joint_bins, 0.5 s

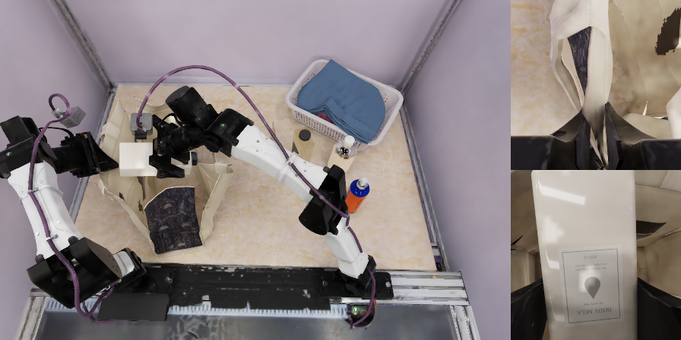R joints 58 123 131 -44 -30 -27, 241 212 285, -8 86 -50, 99 13 7, 75. L joints 35 69 74 -70 43 20, 247 347 256, 64 -37 -67, -8 -90 43, 13. Camera -159 -41 965, 48 2 -88, 2 -100 -1

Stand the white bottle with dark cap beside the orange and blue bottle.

119 107 131 85 138 115 103 128 128 128 128 128 128 0
